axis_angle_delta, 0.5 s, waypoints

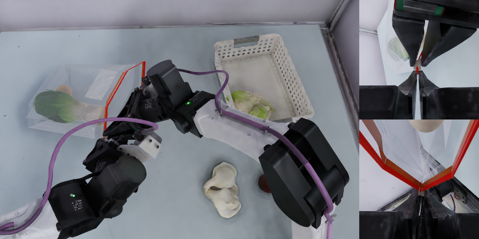R 295 123 159, 2 89 -45, -31 -43 -85, 10. L 270 138 158, 92 6 -39, -28 -59 -75, 2. Camera -8 -25 809, 45 -2 -89, -4 -100 0

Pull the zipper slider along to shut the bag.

right position: 5.2 -2.2 -0.9; rotation: 0.06 -0.81 -0.59 1.0; gripper: 0.0
left position: 0.0 -0.2 -0.2; rotation: -0.41 -0.65 -0.64 1.8; gripper: 0.0
